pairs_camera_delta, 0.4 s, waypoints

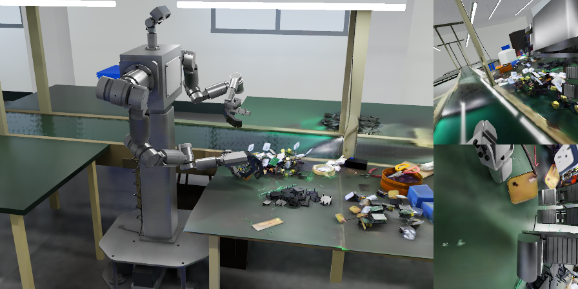R 140 141 2076, 31 82 48, -89 7 45, 55, tips -59 -59 141, -72 -122 139, -48 -139 137, -6 -90 64. L 151 -160 2406, 91 41 -2, -16 32 -93, 129, tips -62 47 147, -95 192 126, -74 219 119, -11 105 32. Base. Camera 867, 0 -94 -34

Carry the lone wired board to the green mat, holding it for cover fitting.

R: position x=+0 y=+0 z=+0 grip=-16 thumb thumb_x=+0 thumb_y=-7 thumb_z=-4 index index_x=+4 index_y=+7 index_z=-4 middle middle_x=+4 middle_y=+8 middle_z=-4 ring ring_x=+0 ring_y=+0 ring_z=+0 | L: position x=+0 y=+0 z=+0 rotation rx=-0.1 ry=+0.0 rz=+0.0 index index_x=+0 index_y=+0 index_z=+0
